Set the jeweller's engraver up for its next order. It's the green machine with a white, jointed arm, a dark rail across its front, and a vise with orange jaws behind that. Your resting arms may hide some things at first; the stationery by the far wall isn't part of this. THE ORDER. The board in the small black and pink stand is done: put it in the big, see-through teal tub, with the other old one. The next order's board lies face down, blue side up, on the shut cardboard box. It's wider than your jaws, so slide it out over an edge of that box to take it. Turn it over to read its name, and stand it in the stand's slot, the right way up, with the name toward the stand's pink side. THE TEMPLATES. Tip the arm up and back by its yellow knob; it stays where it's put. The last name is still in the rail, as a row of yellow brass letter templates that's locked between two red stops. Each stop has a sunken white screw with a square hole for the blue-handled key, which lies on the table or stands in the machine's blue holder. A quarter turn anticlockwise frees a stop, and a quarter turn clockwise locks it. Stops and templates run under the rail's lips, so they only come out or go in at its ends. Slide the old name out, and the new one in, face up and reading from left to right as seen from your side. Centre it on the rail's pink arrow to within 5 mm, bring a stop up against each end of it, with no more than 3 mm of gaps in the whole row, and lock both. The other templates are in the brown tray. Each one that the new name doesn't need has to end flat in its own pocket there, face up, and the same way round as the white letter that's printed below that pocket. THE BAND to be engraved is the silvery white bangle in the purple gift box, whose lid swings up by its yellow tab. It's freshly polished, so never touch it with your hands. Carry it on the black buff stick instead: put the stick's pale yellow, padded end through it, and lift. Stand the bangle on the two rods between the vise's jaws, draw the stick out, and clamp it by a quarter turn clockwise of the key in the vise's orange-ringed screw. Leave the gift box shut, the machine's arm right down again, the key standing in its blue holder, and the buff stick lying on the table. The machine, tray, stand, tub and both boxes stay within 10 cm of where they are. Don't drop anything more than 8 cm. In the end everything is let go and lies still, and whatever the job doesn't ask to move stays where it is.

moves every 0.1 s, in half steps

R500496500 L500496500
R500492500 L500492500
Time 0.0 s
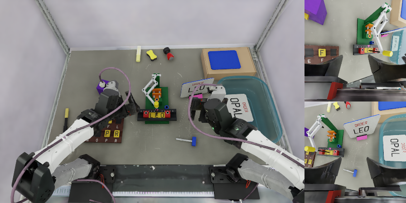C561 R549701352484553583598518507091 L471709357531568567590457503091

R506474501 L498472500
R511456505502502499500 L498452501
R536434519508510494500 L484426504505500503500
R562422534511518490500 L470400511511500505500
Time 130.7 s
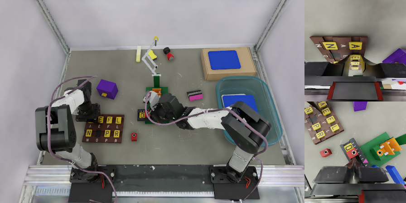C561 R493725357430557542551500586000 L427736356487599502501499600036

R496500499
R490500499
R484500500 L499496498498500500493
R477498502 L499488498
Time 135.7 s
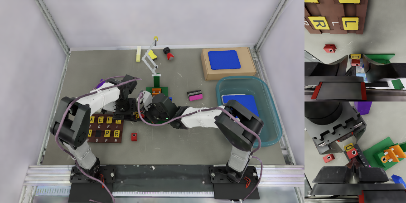C561 R487725357430557542551500586000 L474729357502600500501500600053

L501498504
hold
hold
hold
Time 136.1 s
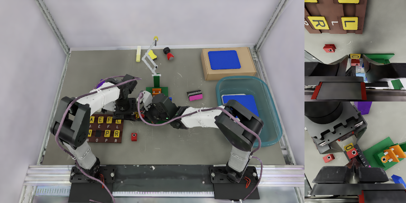C561 R487725357430557542551500586000 L474729358502600500501500600053

hold
hold
R504500501 L500500500500502500472
R508498500 L500500500500502500472
R516486500 L498500501500500500478
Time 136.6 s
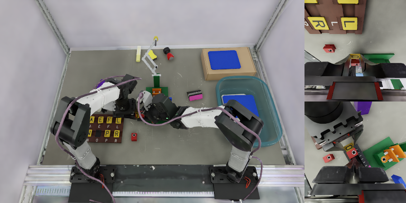C561 R487725357430557542551500586000 L474729358501600500501500600035

R525474500 L494500500500500500490
R537446499500504500500 L480500499500500500490
R546418497500506500500 L467500500500500500490
R578396501499524498500 L447494497
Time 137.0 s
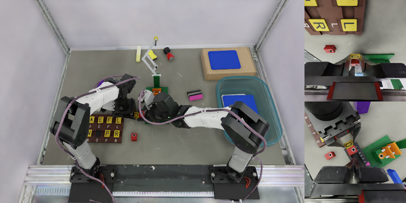C561 R490720356431559542552500586000 L472729358502600499502501600035

R603390507496542493500 L429488496503498503490
R640396509491554487500 L398486487506500508490
R671408510487562484500 L380486470507504512490
R699428505485560484500 L354492449506506516490
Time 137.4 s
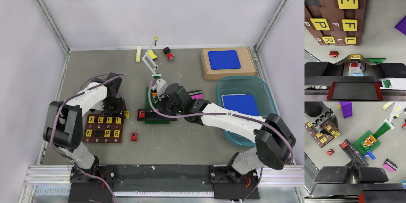C561 R507703358442561555568499573000 L458727358502600501498499600035

R712442500483554485500 L339498435503508521490
R714454492483546487500 L345504420498510522490
R712462487484538490500 L359508413498514522490
R696474481484528492500 L392512413495516519490
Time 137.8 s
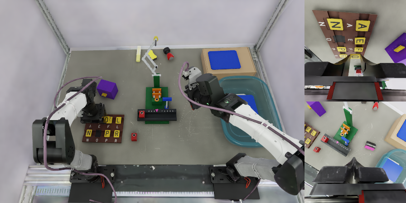C561 R540693361462565566586499551000 L435727350494600503497496600035

R679478477485518492500 L414516416493516519490
R648490476487506495500 L446524437492514515490
R624500476488498497500 L465532450493512511490
R586508476492492498500 L482536465494508509490
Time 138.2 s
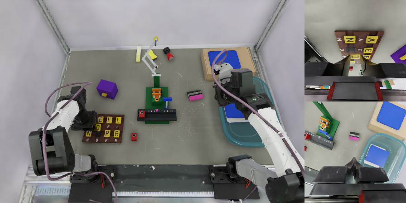C561 R567691361474570566593499538000 L427729342491600501501499600035

R561508478496488501500 L487536476498506508490
R527500482500486502500 L490528483500504506490
R510498486501486502500 L491524485500502506490
R501496488501490502500 L491518487500500506490
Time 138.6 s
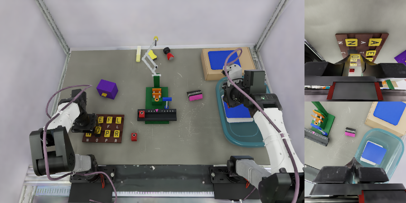C561 R573692360472572564592500540000 L427732341490599501503499600035

R496496491501492502500 L493514488
R498496491501494502500 L493512486
R498494493 L494512484497500505490
R498494493 L494510482497500505490
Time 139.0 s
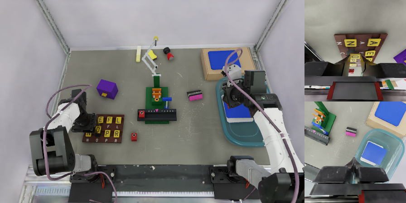C561 R573692359471572563591500542000 L427733341490599502503498600035

R500494494 L494510482497500505490
R500494494 L494508484
R499494496 L494504490
R499498498
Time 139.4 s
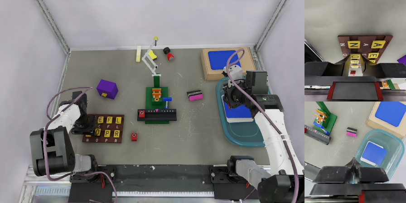C561 R573691359470571564590500543000 L426734339488599500503500600035

hold
hold
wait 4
L500502500
L500506498
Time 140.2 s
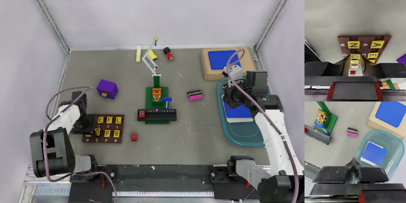C561 R572691358469571564590500544000 L426734339487599501503499600035

L501508496
L501510496
L500508498
L500508498
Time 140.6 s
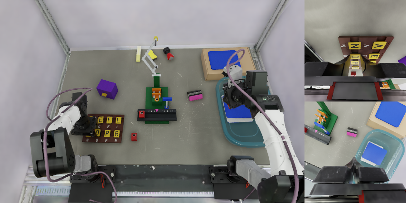C561 R572691358469571564590500544000 L426735339487599501503500600035

L502508499
L504506499
L508502500
L510500502
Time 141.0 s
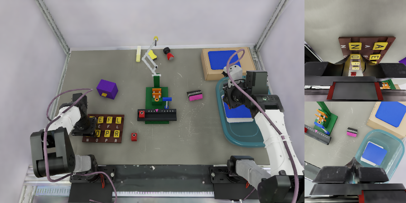C561 R572691358469571564590500544000 L426736338487599501503500600035

L512500501
L512500501
L512500501
L510500501
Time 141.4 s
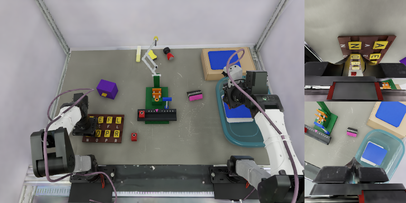C561 R572691358469571564590500544000 L426736338487599501504500600035

L508500500
L508500500
L508500500
L508500500
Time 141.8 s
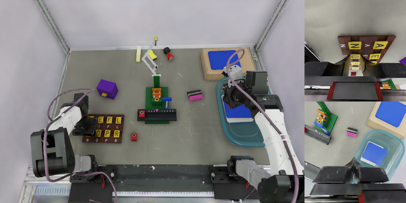C561 R572691358469571564590500544000 L426736338487599501504500600035

L506500500
L506500500
L507500498
L507500498
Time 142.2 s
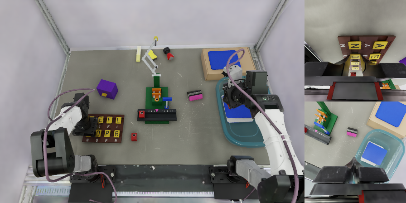C561 R572691358469571564590500544000 L426736338486599501503499600035

L507500498
L504500499
L504500499
L504500499
L504500499
L504500499
L504500499
L504500499
L504500499
L504500499
L504500499
R501500502 L504500499499500498514
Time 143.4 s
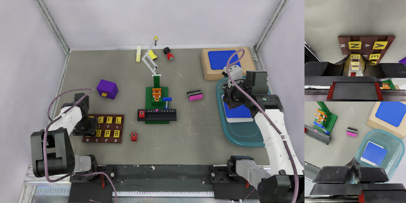C561 R573692358469571564590500543000 L426736338486599501503499600036

R502500507 L504500499
R513504522502504500500 L502498499
R521508538504506501500 L488496499500498506493
R540514572508510502500 L481486501500498508500
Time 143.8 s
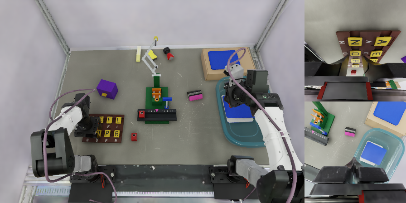C561 R574693360471572564591501541000 L430736338492600501504500600046

R552518598510510501500 L481476503499498510504
R565522628514512501500 L481462503501498511507
R571518650518512501500 L479448511504498509506
R579502668527514501500 L478450515508498510500
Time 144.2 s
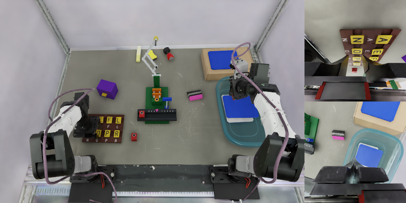C561 R586704376478574563595503530000 L430732337492600499504501600048

R582488682533514500500 L478460513506498510500
R585484685533514500500 L482476508504498509500
R585486685533516500500 L482484508501498511500
R584490682531516502500 L481486512504498509500
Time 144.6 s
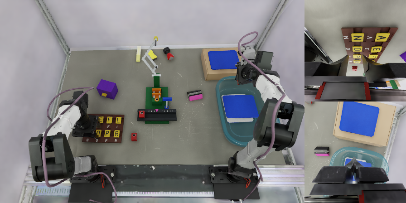C561 R600710401485569571598500521000 L430730336492600498504502600048

R583492678528518503500 L480486515506498510500
R583492669526520502500 L479486517506498510500
R583490663524520502500 L482488516506500510500
R574488640520520501500 L483492510504500509500
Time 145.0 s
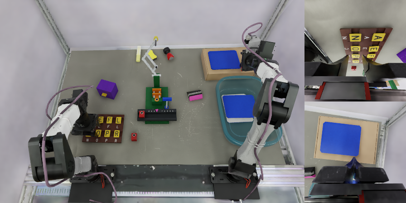C561 R613715425491563577599500512000 L429729338490599500504500600048

R564486621518518501500 L487498503502500507500
R549484591516514502500 L492500500
R538480569514512501500 L496500501
R525478548510508501500
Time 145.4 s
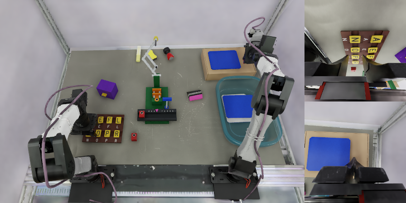C561 R620717438495560580600500506000 L427728338487599501503499600048

R516474533508506500500
R509472523508504500500
R504474516506504501500
R503478513506504501500
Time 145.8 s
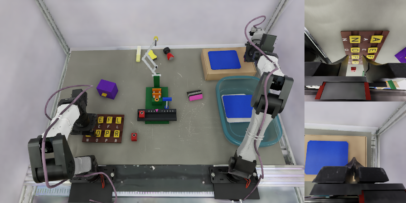C561 R622717440497559581600499505000 L427728338487599501503499600048

R501478513
R501478513
R501480511
R500484508
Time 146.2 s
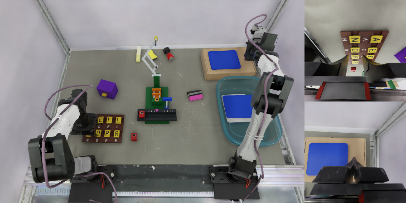C561 R622715441498557582600500503000 L427728338487599501503499600048

R499492504
hold
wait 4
R498504501
R498506500
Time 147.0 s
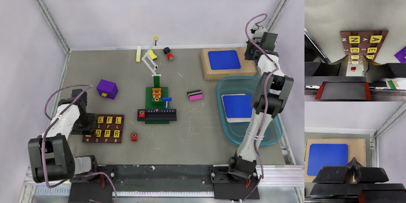C561 R622714441498557582600500503000 L427728339487599502503499600048

R498518500
R499532498
R493542494
R490550491
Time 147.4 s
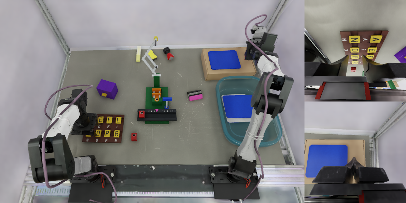C561 R622715442498555583600499503000 L427728339487599502503499600048

R484548490
R481540493
R468530494
R456524495
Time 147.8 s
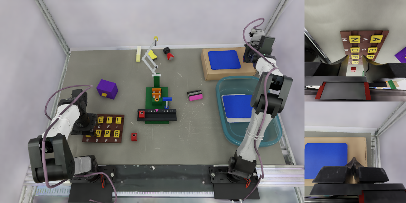C561 R621719441499556583600499502000 L427728338487599502503499600048

R446520495
R444512494
R446502495
R445500488
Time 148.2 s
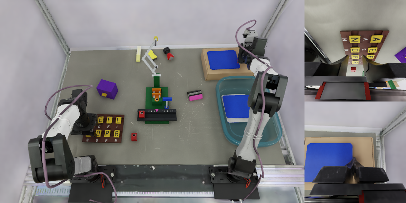C561 R616721443499555583600499502000 L427728338487599502503499600048

R440500483
R435500479493498504500
R431502479493498504500
R433502479493498504500
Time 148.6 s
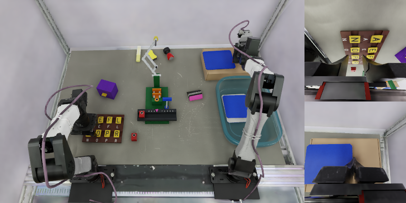C561 R609721443500554584600498502000 L427728338487599502503499600048

R434502475493498504500
R436502476493498504500
R440502477493498504500
R442502475493498502500
